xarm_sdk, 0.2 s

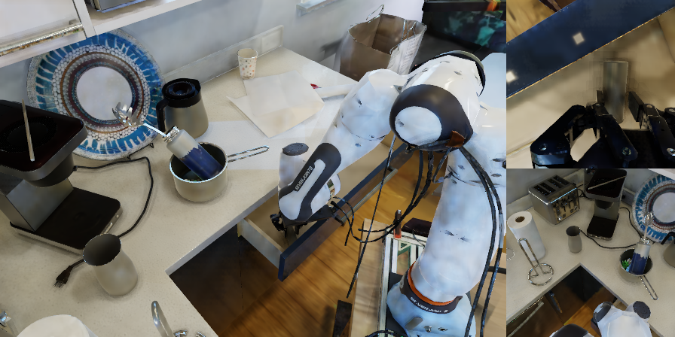R 378 -134 -138, -7 9 -99, 84 54 -1, 38. Camera 295 501 824, 22 -65 -72, -95 -32 0
arm.set_servo_cartesian([377.6, -134.1, -137.5, -179.6, -6.6, 122.9])
arm.set_gripper_position(369)

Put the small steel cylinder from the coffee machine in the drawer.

arm.set_servo_cartesian([377.4, -133.9, -134.6, -179.6, -6.7, 122.9])
arm.set_gripper_position(449)
